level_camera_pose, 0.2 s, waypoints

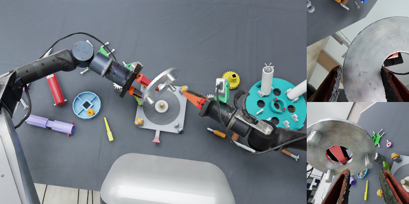R 106 787 235, -77 25 58, 49 82 30, 32. L -7 807 246, 86 27 -44, 47 -76 45, 45. Camera 1027, 0 96 26, 100 0 0
R526697309423525558549582530032 L498702311586527456547424545045

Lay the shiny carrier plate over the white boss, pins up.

R525697310423525558549582530032 L499699312587524456545425548030
